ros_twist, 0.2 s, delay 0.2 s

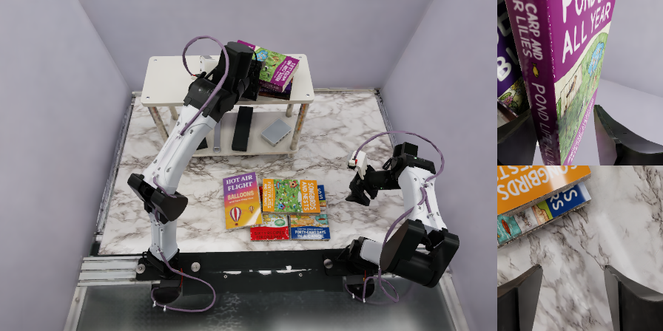R 215 -303 122, 30 59 -75, 89 -46 -1, 64. L 444 8 409, 87 -23 -44, 42 -14 90, 51. Camera -146 52 945, 49 -2 -87, -3 -100 0

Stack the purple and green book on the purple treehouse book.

right_twist: {linear: {x: 0.000, y: 0.000, z: 0.000}, angular: {x: 0.00, y: 0.00, z: 0.00}}
right_gripper: {position: 0.065}
left_twist: {linear: {x: -0.128, y: 0.055, z: 0.010}, angular: {x: -0.05, y: -0.21, z: 0.02}}
left_gripper: {position: 0.051}
